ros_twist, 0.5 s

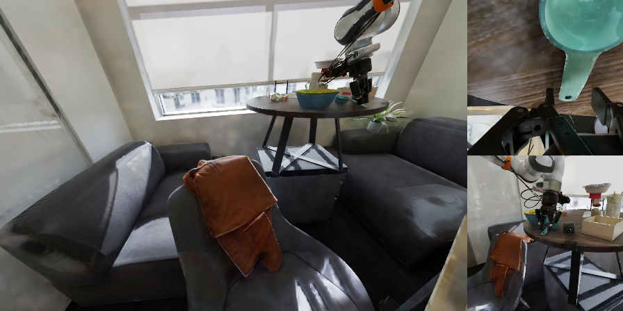R 484 -295 23, -38 0 -93, 0 -100 0, 43. Camera 175 529 150, 78 -41 -47, -49 -87 -6

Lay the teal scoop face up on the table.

twist: {linear: {x: 0.056, y: 0.000, z: 0.140}, angular: {x: 0.00, y: 0.00, z: 0.00}}
gripper: {position: 0.043}
